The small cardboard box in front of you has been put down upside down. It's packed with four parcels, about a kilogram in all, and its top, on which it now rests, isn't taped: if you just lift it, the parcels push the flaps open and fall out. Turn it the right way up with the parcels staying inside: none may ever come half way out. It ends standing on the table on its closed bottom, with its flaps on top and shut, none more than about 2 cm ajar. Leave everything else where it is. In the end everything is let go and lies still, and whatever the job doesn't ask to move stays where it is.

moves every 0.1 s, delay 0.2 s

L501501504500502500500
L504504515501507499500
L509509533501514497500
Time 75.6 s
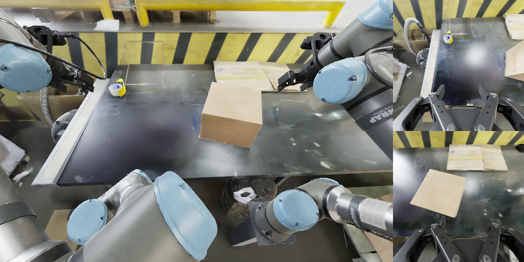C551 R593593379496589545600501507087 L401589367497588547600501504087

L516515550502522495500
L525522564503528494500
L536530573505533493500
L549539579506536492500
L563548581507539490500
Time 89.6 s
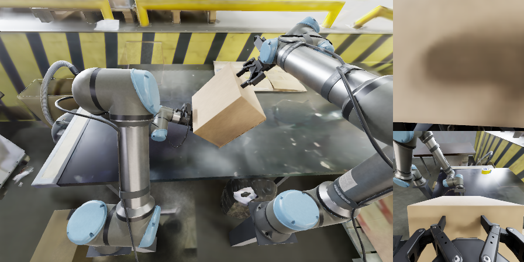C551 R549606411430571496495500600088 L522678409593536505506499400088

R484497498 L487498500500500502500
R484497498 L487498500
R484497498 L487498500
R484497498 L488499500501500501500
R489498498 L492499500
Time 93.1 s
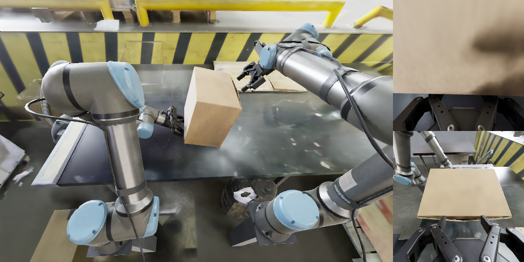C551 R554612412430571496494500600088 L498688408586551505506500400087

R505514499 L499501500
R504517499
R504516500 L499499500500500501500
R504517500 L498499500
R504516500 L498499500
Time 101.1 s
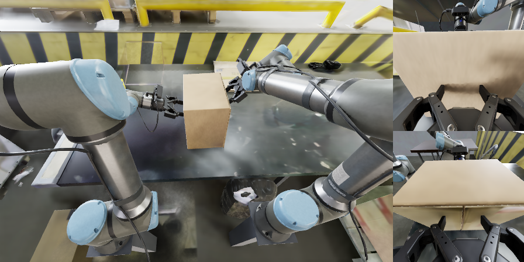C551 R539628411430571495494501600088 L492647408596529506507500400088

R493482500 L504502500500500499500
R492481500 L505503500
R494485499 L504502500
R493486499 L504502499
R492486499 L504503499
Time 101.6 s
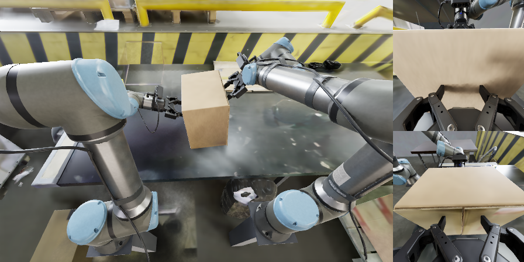C551 R536622411430571495494500600088 L492648408596528507507500400088

R491483500 L505504500500500499500
R490484500 L505504500
R490484500 L506504500
R490486499 L505504499
R490487499 L506505500500500499500
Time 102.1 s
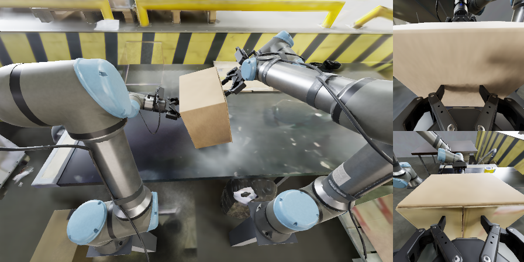C551 R533617411430571495494500600088 L494649408596528507507500400088

R489487499 L505505500
R490489499 L505505500
R489490499 L505505500
R488490499 L506507500
R490491500 L506505500
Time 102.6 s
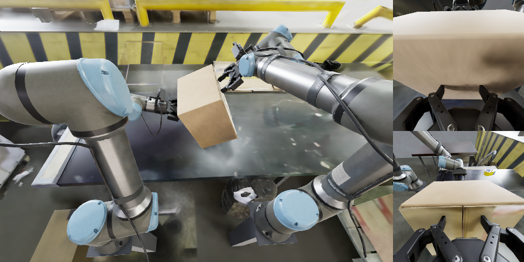C551 R529612411430571495494501600088 L495652409596527507507500400088

R490492500 L506506500499501499500
R488492500 L506507500
R484492499 L508510501
R484494499 L508510501
R484496499 L509511501
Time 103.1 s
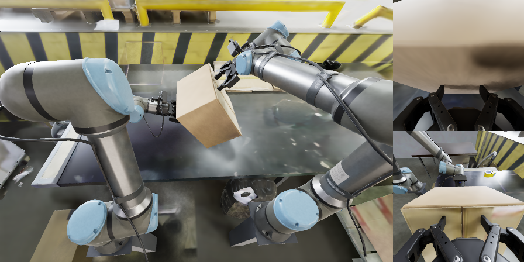C551 R524609410430571495494500600088 L497655409596527506506500400088

R485498500 L508511500
R486499500 L500507500
R487500500 L491503499500500501500
R487500500 L485500499
R487501500 L484500500501500502500
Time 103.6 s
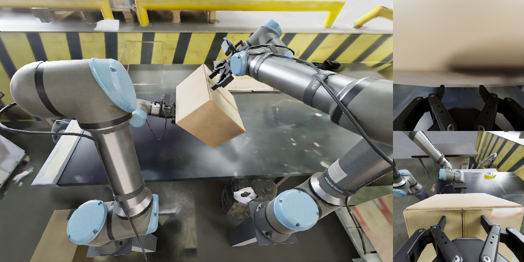C551 R516608410430571495494500600088 L497660408596527506506499400087

R487501500 L484500500500500502500
R487501500 L484500501500500503500
R488501500 L484500500
R490501500 L484501500501500503500
R493501500 L484502500
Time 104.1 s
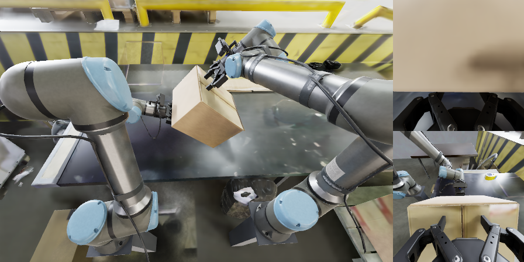C551 R511609409430571495494500600088 L491660408595530506506499400087

R494500500 L484502500500499503500
R494500500 L484502500500499503500
R493501500 L483502500500500503500
R493501501 L484503500500500503500
R494500501 L484502500
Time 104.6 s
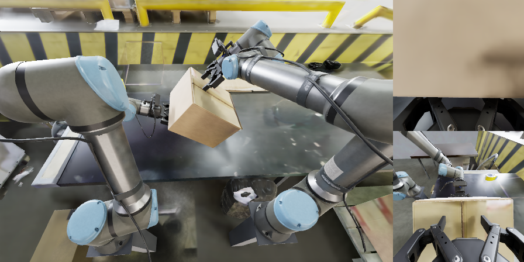C551 R508609409430571495494500600088 L483661407594535506507500400087

R495500500 L486502500500500503500
R499497500 L487505500
R502495501 L487508501500500504500
R505493501 L487510500500500504500
R506491501 L487511500500500504500
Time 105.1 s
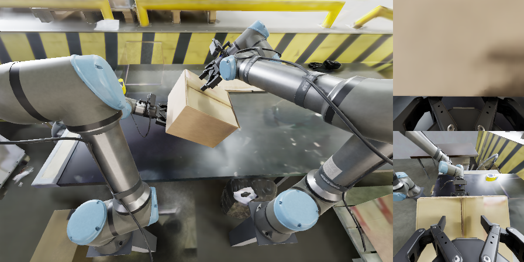C551 R507609409430571495493500600088 L477663407592539506506500400087

R506491500 L488511500500500503500
R506491501 L487511500500500504500
R506491501 L487511500499500504500
R504493501 L492508500
R505494500 L495510501500500502500
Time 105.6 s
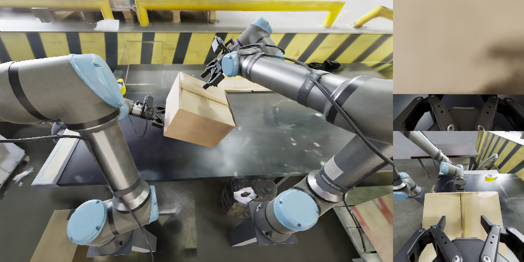C551 R509606409430571495493500600088 L471668407589545506506500400087

R506494500 L496512501500500502500
R508493500 L495516500500500503500
R507493501 L495517499
R507493501 L496517500500500503500
R508493501 L496517500
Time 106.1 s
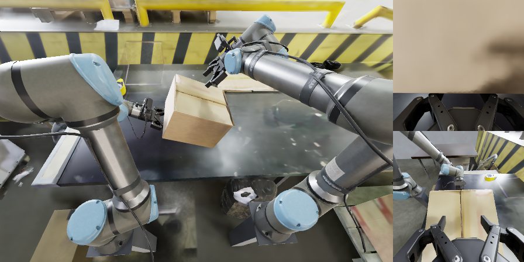C551 R512605409430571495493500600088 L469673407588548506506500400087

R508493500 L496516500499500503500
R507494500 L496515499499500502500
R507493501 L496514500500499503500
R509492501 L496515500
R510491501 L496516500500500502500
